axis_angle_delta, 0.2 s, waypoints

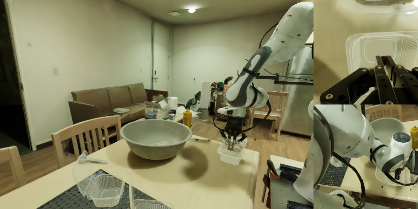R 320 -97 64, -1 16 -99, -100 1 1, 12. Camera 229 747 463, 54 -81 -23, -83 -56 2

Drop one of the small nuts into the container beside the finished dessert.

position: -0.6 0.4 -2.1; rotation: 0.31 -0.37 0.88 1.5; gripper: 0.0
